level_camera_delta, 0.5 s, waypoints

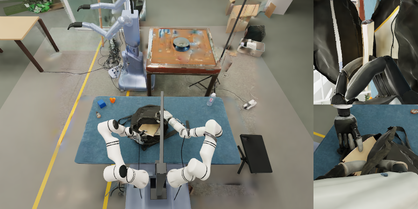R 5 1163 635, -69 70 -19, -32 -7 94, 15, tips 8 106 105, -4 127 138, -16 83 83, -30 82 72, -46 85 63. L -77 1285 596, 41 21 89, -8 98 -19, 6, tips 15 95 114, 38 111 137, 36 81 84, 45 81 68, 59 83 57. Camera 1399, 0 82 57, 100 0 0

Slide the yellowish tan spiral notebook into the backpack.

R500499501500500500485t500500500i500500500 L540521561485468506494t500500501i500500500
